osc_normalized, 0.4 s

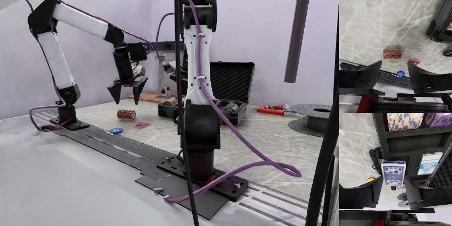R 346 -48 109, 7 20 -98, 98 16 10, 64. L 192 175 81, 29 10 -95, 36 -93 1, 85. Camera -373 -551 264, 73 64 -26, 66 -75 -1

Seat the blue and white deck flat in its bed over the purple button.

[0.093, 0.017, 0.005, -0.010, -0.010, 0.044, -0.25, 0.000, -0.002, 0.001, 0.000, 0.000, 0.000, -0.97]
